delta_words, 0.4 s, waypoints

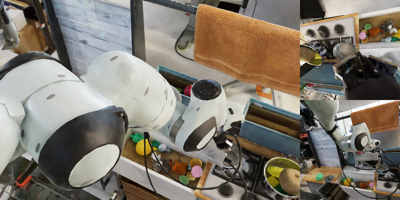R 215 830 478, 24 97 10, -82 15 55, 9. Camera 921, 0 77 64, 100 0 0

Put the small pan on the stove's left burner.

R right 36 down 7 near 2 cw 1 tipleft 1 close 9
